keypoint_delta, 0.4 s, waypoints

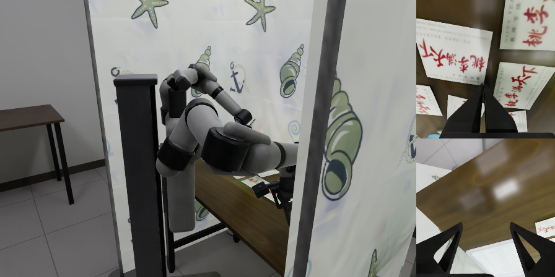R 242 536 782, -1 100 -2, -14 1 99, 89. L 199 602 1254, 7 100 -2, -83 5 -56, 3. Base. Camera 616, 0 34 94, 100 0 0

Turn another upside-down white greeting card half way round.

R499500500501501501501501501 L503501500504500502497501497 B500500500
